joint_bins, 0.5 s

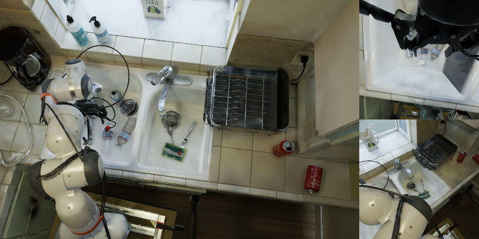R joints 14 20 8 -105 0 93 9, 442 191 30, -52 -14 -84, 24 -97 1, 88. Camera 175 -305 1289, 29 6 -96, 21 -98 0

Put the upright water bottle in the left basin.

128 128 128 128 128 128 128 255
